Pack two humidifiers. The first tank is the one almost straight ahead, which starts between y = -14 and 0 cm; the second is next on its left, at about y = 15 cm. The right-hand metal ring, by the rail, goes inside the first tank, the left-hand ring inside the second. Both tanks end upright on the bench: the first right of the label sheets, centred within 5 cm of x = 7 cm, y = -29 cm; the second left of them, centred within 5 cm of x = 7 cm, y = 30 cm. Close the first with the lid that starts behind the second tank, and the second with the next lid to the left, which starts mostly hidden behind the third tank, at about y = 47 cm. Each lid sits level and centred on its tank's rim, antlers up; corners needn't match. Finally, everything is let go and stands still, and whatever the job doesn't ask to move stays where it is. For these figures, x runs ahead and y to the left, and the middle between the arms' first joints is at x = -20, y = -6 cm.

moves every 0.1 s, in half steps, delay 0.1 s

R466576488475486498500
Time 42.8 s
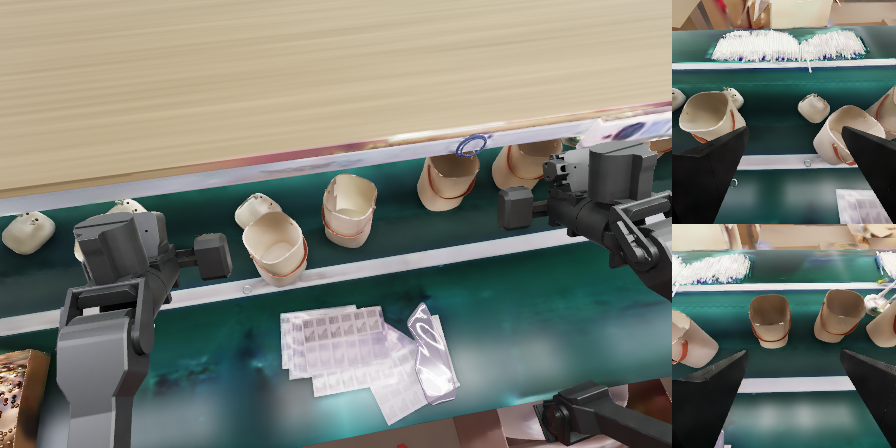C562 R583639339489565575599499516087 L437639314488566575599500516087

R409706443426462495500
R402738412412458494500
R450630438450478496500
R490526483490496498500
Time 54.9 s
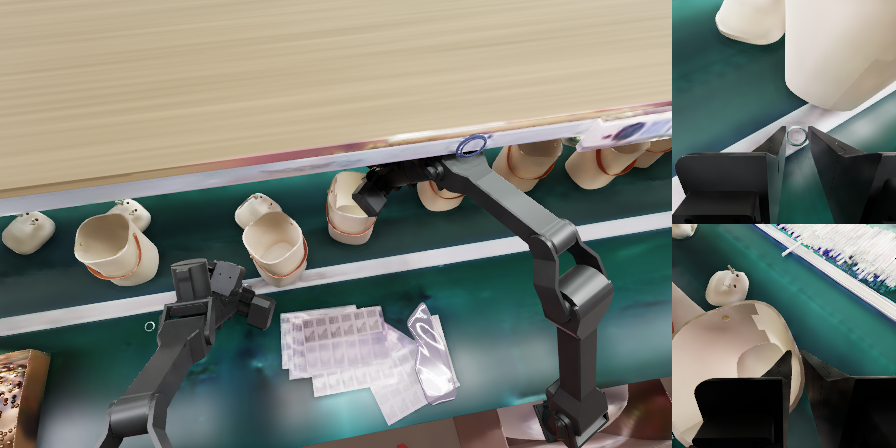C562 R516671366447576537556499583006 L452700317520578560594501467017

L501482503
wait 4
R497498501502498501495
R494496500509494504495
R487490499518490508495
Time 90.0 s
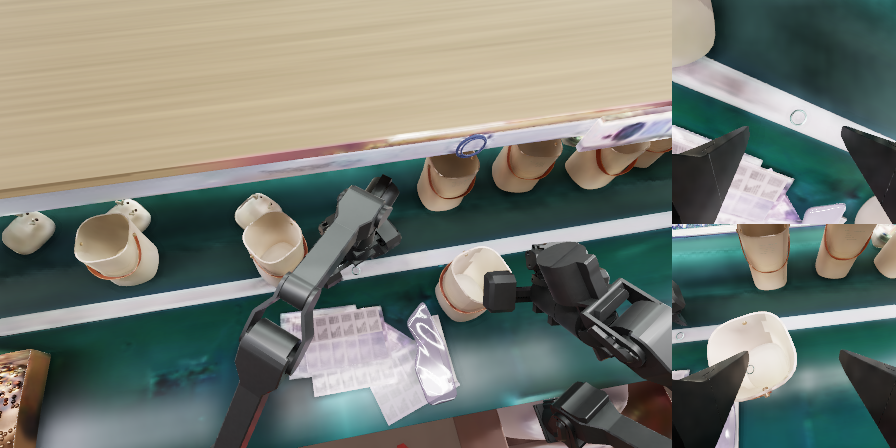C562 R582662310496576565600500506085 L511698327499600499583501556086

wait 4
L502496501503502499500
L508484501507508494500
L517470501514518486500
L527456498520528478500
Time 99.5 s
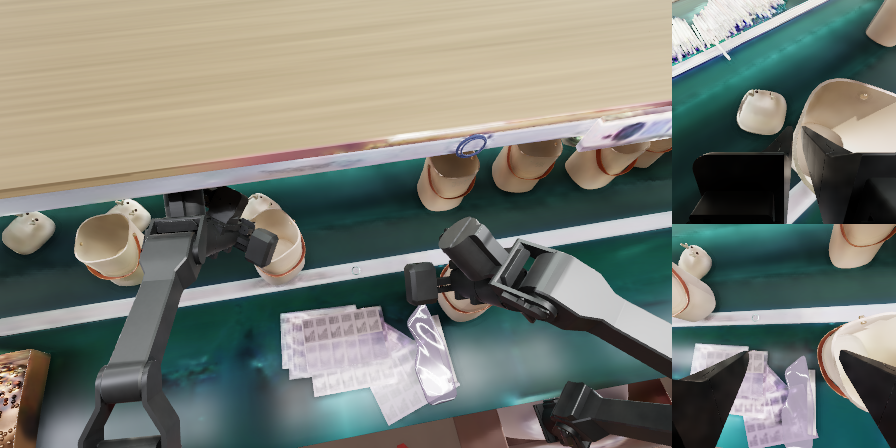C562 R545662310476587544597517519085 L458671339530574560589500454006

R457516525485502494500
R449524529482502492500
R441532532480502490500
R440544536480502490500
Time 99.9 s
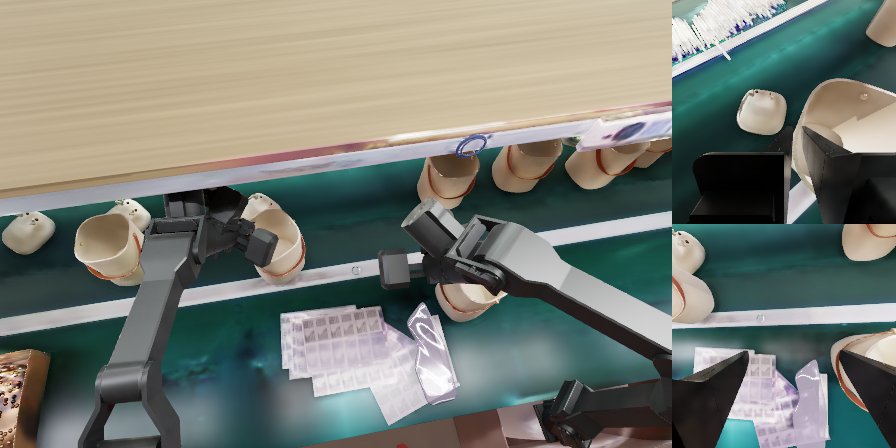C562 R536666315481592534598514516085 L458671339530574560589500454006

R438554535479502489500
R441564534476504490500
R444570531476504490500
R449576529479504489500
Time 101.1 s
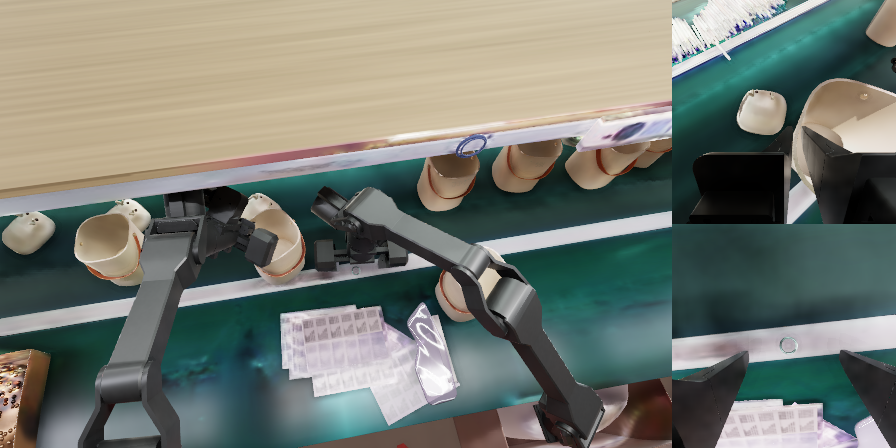C562 R513701327500600501600500507085 L458671339530574560589500454006

hold
hold
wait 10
R497504501500500500460
R495506502500500500460
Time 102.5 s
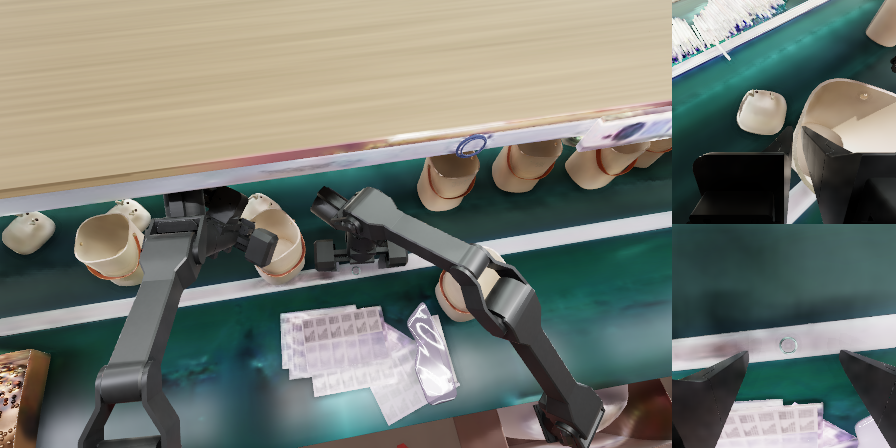C562 R513701327501600501600499507078 L458671339530574560589500454006

R495506502502500501472
R496508500500500500493
R496508498500500500509
R497506501
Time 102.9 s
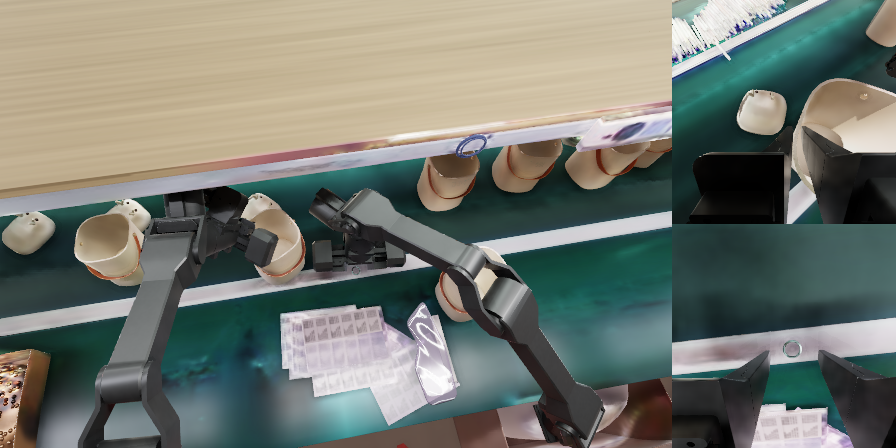C562 R512702327500600501600500507043 L458671339530574560589500454006

R500508500
R500508500
R500508500
R499508502
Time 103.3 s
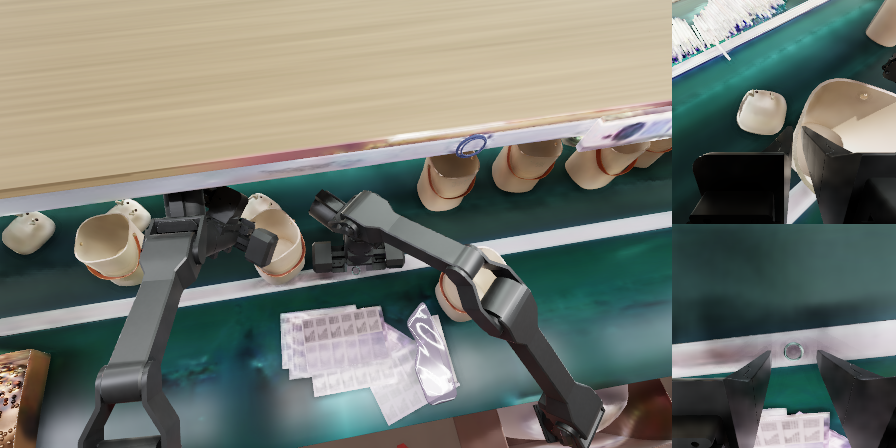C562 R512704327500600501600500507042 L458671339530574560589500454006

R500508500
R499506497
R501508498
R500508500
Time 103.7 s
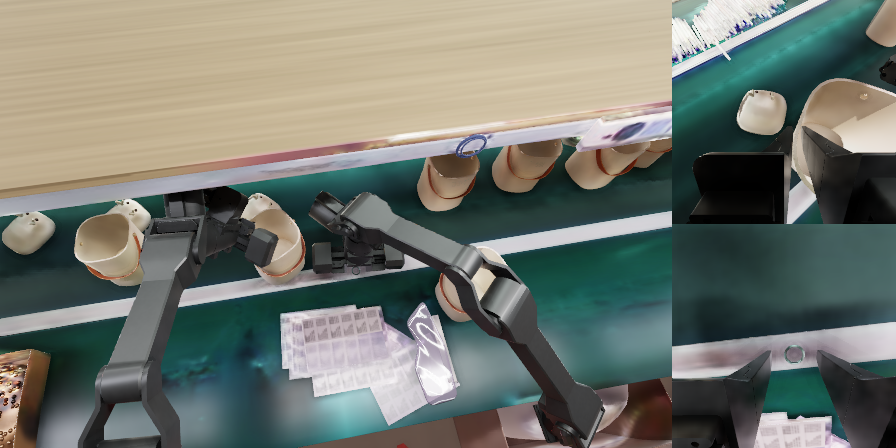C562 R512705327500600501600500506042 L458671339530574560589500454006

R500508500
R500508500
R500508500
R500500500
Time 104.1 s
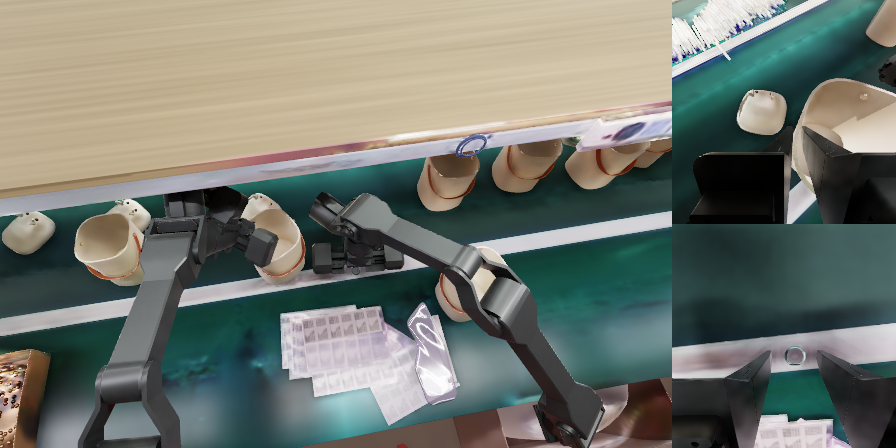C562 R512706327500600501600500507042 L458671339530574560589500454006

R500500500
hold
hold
hold
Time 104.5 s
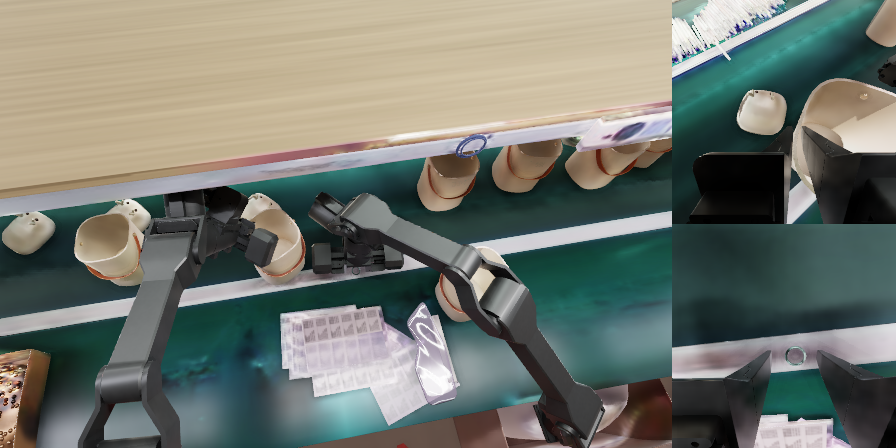C562 R512706327500600501600500507042 L458671339530574560589500454006

R500504500
R500504500500500500470
R500504500500500500470
R500504500500500500483
R502496505
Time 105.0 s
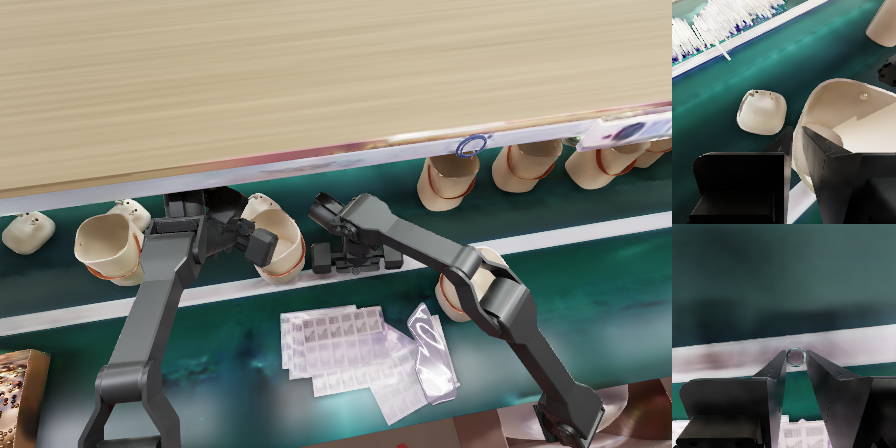C562 R511706328500600502600500507016 L458671339530574560589500454006

hold
R504502500
R501490498500500500507
R501480498
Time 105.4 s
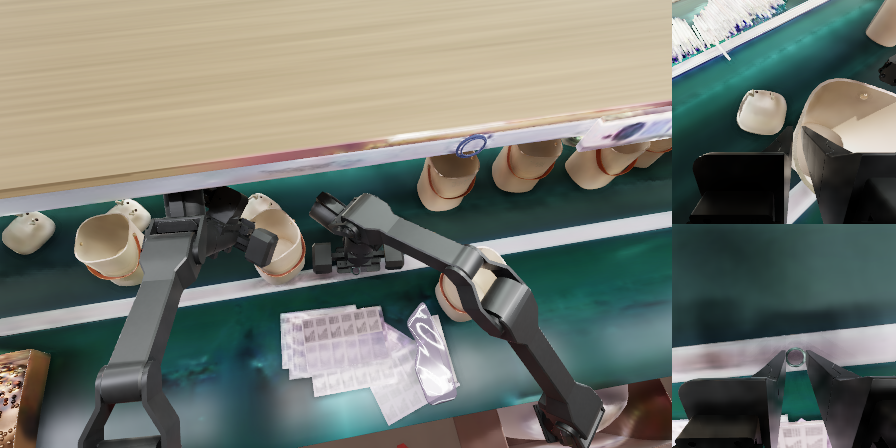C562 R512706327499600501600501506016 L458671339530574560589500454006

R502460501
R501444498
R500460500
R500484500
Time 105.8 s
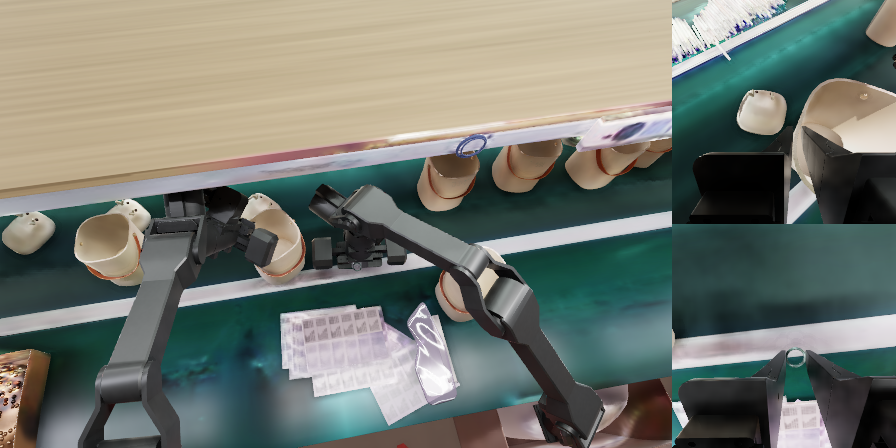C562 R512698327499600501600501506016 L458671339530574560589500454006

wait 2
R498500499500502500500
R496494500503508503500
R490490502508514508500
R486484503512522514500
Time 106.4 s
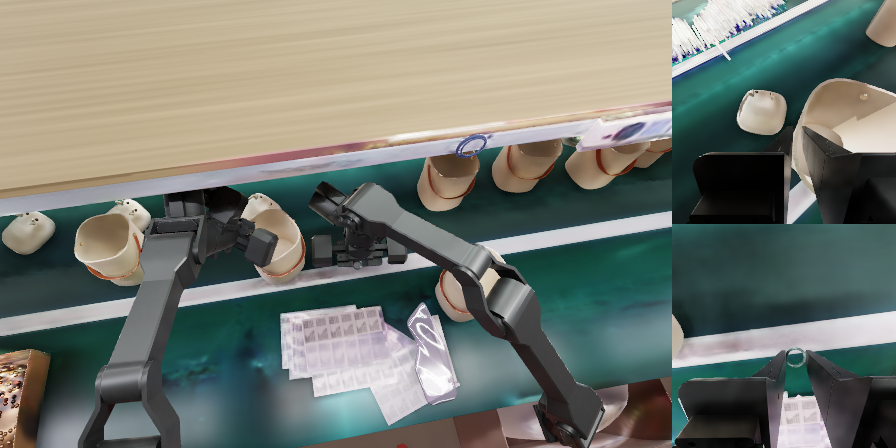C562 R511697327498600502600502503016 L458671339530574560589500454006

R484478502514528519500
R483474499516534524500
R482470497516540528500
R483466493515544532500
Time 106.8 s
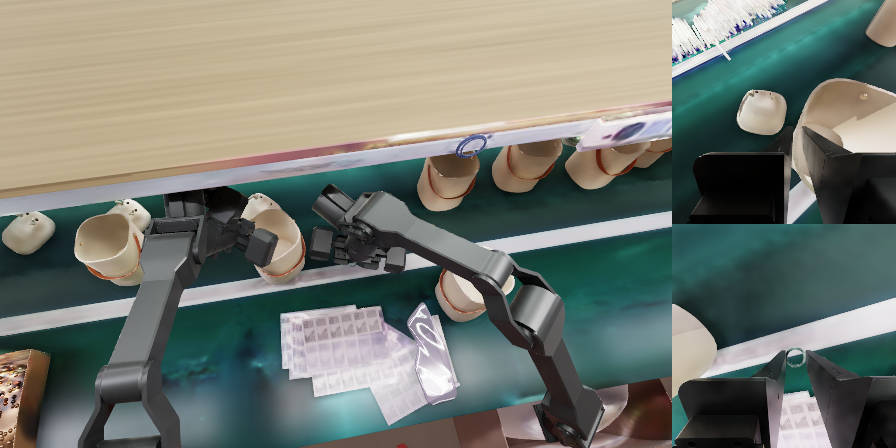C562 R508693328487598514597516484016 L458671339530574560589500454006

R489462491513546538500
R492460488513544542500
R496458483509544545500
R501460481506544548500
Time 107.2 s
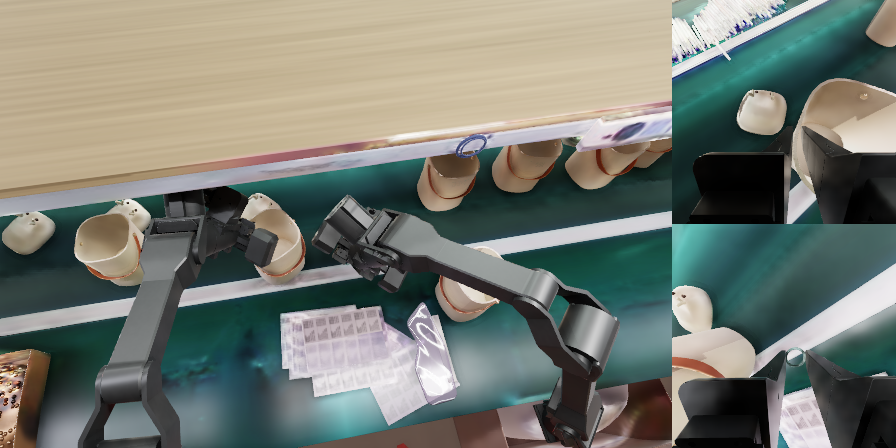C562 R506685326469590531580542458016 L458671339530574560589500454006

R507462477503544549500
R511462474501540550500
R515464474499536549500
R519468475497532549500
